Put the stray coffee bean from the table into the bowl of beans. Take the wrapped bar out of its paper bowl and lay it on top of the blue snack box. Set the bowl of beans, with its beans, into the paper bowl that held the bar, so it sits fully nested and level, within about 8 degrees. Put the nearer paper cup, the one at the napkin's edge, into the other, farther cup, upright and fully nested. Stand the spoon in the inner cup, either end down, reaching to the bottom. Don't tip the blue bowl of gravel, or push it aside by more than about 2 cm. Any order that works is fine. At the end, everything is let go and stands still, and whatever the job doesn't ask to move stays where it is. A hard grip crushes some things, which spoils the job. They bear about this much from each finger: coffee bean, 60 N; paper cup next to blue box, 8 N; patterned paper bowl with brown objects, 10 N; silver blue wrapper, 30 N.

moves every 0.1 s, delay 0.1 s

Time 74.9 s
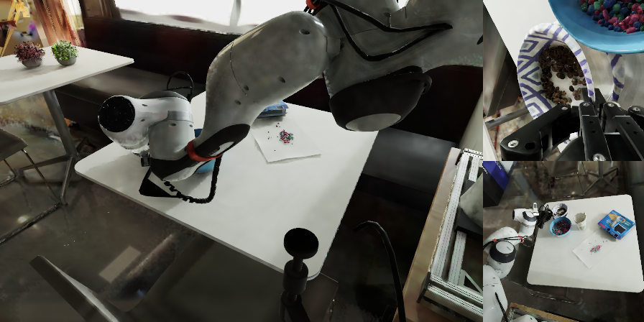C534 R434619438488568573512574433008e544527355

R504504496500503502500e499495499
R504500495500503502500e499492499
R503497496499503502506
R504494496498503502506
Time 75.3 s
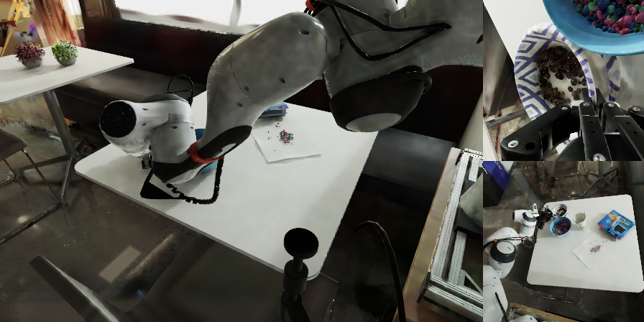C534 R434620437488567574512575434008e544527355

R505492497498503501513
R505492496498503501508
R506494490498503501507
R508496484
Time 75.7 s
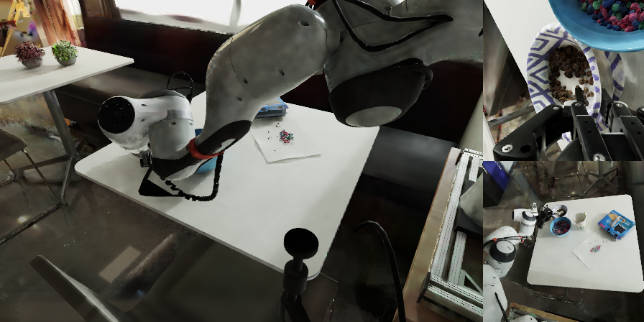C534 R434618437488567573511574434022e544525355

R509497479
R510496475
R510492477
R510489480
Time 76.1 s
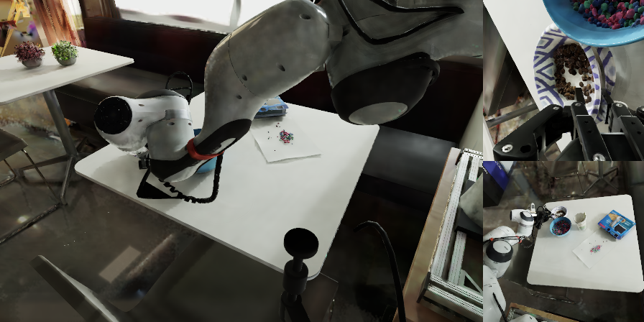C534 R434617432488568573511574433022e544523352

R510490487
R509492493
R509495497
R508497498
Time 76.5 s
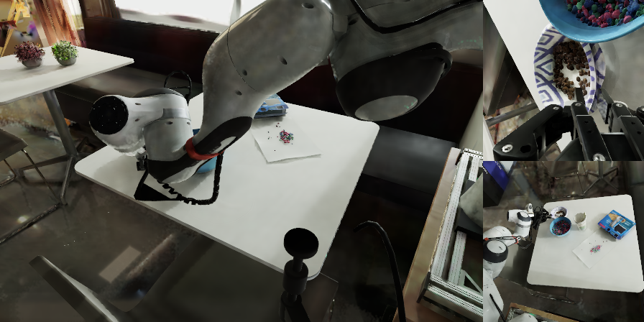C534 R434615429488568573511573433022e544520349

R507498497
R506497496
R505497496
R504497497
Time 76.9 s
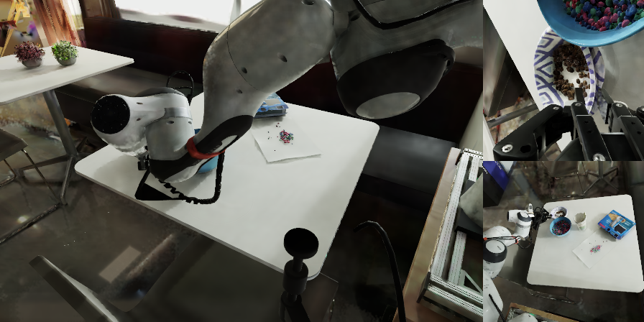C534 R436615429489568572510573433022e544518348

R503498499
R501499501
R500500502
R499500502
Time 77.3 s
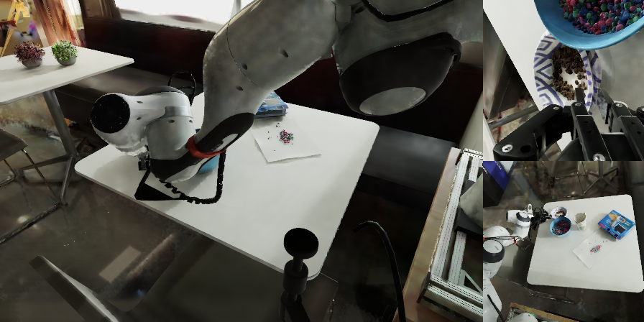C534 R437615428489568572509573432022e544517347

R499500502
R498500502
R498500502
R498500502
R498500502
R498500501
R498501501
R489498505501497500479
R479495510501494500479
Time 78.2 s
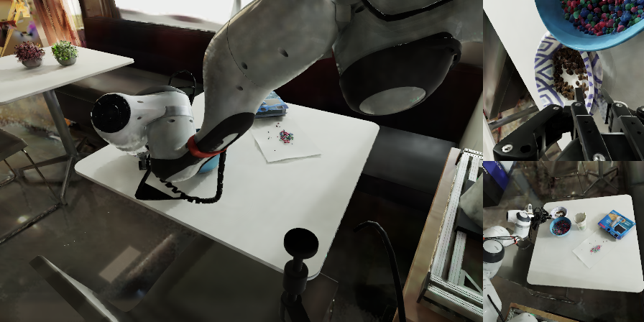C534 R436614429489568573509573433018e544517348

R473496513501492500483
R470500515500490499493
R477510510500492499500
R484517504499494499500
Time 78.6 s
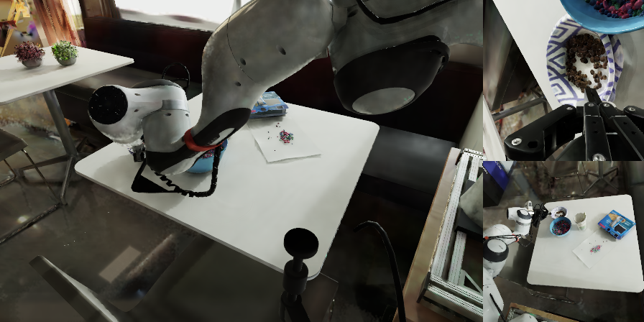C534 R430611433484567573512574434000e544520351

R490520499499496499500
R492520496499497499500
R493518496499497499500
R494517497
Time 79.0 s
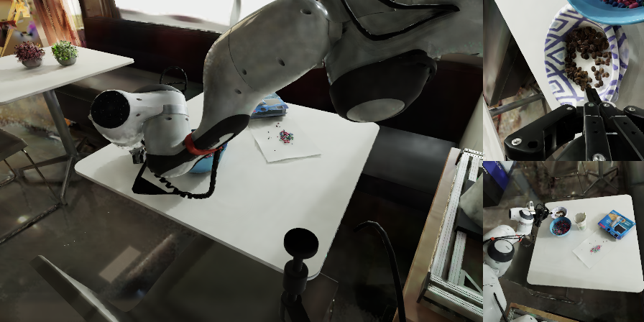C534 R429615433483567573513575435000e544524355

R496513498
R497511498
R497508498
R497507497
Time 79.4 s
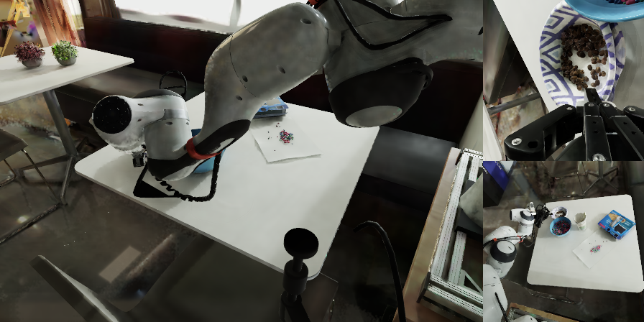C534 R428616434482566573514575435000e544526355

R498499496
R498491496
R500481495497499498500
R503472494496500498500
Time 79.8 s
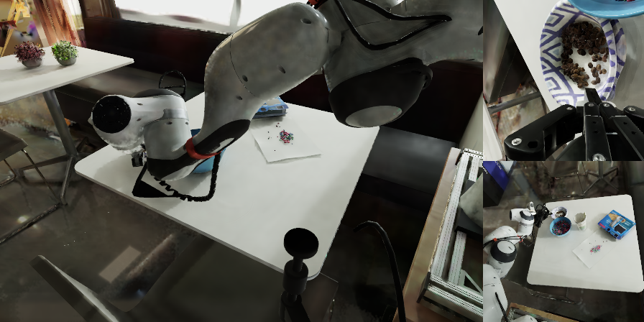C534 R427615433481566572513575435000e544524356

R510460491490500496540
R518451487483500494540e503423497
R525445482478500492540e508410502
R529441478474499491540
